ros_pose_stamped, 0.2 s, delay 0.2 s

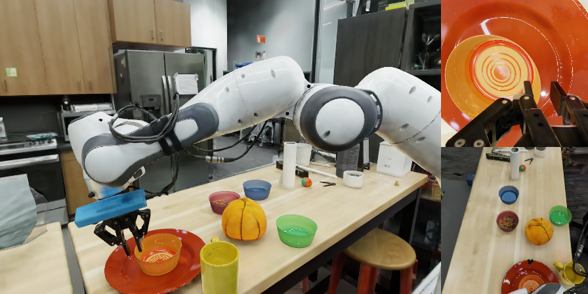R 540 491 63, -8 -19 -98, 36 91 -20, 27. Camera -49 645 463, 78 -57 -24, -59 -81 -2
pose: {position: {x: 0.5401, y: 0.4912, z: 0.0628}, orientation: {x: -0.187, y: -0.977, z: 0.101, w: 0.021}}
gripper: {position: 0.0265}

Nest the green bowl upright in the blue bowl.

pose: {position: {x: 0.5392, y: 0.4884, z: 0.0744}, orientation: {x: -0.183, y: -0.978, z: 0.101, w: 0.021}}
gripper: {position: 0.0266}
